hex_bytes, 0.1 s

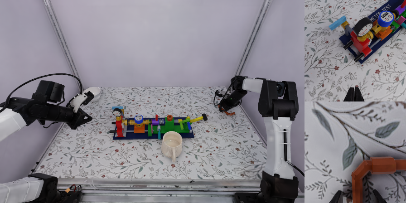R 446 644 683, -14 95 26, 89 0 46, 36. L -280 455 432, 44 74 51, 76 1 -65, 0. Camera 660, -1 64 77, 100 2 0

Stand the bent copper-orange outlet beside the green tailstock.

800800800800800800FFF800800800800800800FFF
